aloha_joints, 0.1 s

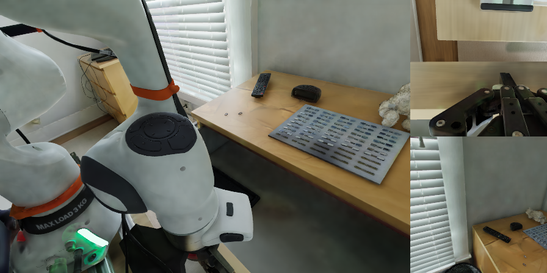R joints -56 14 5 -172 11 185 -66, 167 -232 -47, 0 1 -100, -5 100 1, 0. Camera 121 -403 407, 40 69 -60, 79 -60 -16
[-0.970, 0.236, 0.084, -2.997, 0.195, 3.233, -1.151, 0.00]

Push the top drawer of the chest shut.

[-0.977, 0.249, 0.088, -2.987, 0.194, 3.239, -1.155, 0.00]
